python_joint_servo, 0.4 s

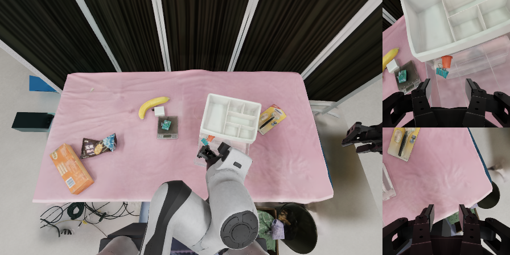R joints 0 -23 -32 -132 -13 111 -42, 364 -513 349, 0 0 -100, -47 -88 -1, 35. L joints 24 -39 -81 -150 -22 161 -56, 368 -111 239, 60 1 -80, -41 -85 -32, 50. Camera 229 -31 839, 36 0 -93, 0 -100 0
right.servo_j([-0.006, -0.395, -0.558, -2.295, -0.218, 1.946, -0.739])
right.gripper.move(0.035)
left.servo_j([0.424, -0.688, -1.419, -2.612, -0.381, 2.818, -0.975])
left.gripper.move(0.050)

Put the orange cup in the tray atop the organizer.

left.servo_j([0.395, -0.642, -1.408, -2.639, -0.346, 2.865, -0.972])
